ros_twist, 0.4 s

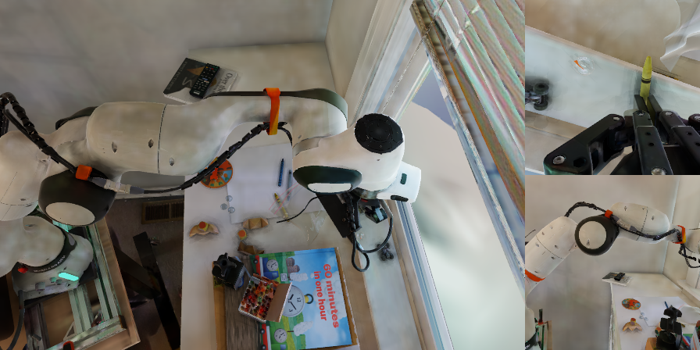R 753 -292 92, 19 -4 -98, 0 100 -4, 7. Camera 405 -465 850, 20 41 -89, 90 -43 1

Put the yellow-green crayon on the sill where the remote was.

twist: {linear: {x: 0.001, y: 0.000, z: 0.001}, angular: {x: -0.01, y: 0.00, z: 0.00}}
gripper: {position: 0.000}
